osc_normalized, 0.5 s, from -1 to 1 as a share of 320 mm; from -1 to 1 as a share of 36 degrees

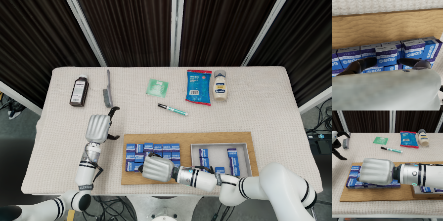R 317 54 47, 26 23 -94, -2 97 23, 38, tips -3 95 121, -14 130 140, -19 78 87, -34 80 74, -52 78 70. L 480 196 90, 41 -56 -72, 85 -4 52, 105, tips 9 67 142, 20 161 140, 24 79 86, 38 78 74, 53 77 64. Camera 198 -2 873, 40 0 -92, 1 -100 0

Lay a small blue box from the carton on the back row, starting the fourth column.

[-0.002, 0.022, 0.034, 0.039, 0.006, 0.007, 0.15, 0.000, 0.000, 0.000, 0.000, 0.000, 0.000, 0.000, 0.000, 0.000, 0.000, 0.000, 0.000, 0.000, 0.000, 0.000, 0.000, 0.000, 0.000, 0.000, 0.000, 0.000, -1.00, 0.000, 0.000, 0.000, 0.000, 0.000, 0.000, 0.000, 0.000, 0.000, 0.000, 0.000, 0.000, 0.000, 0.000, 0.000]
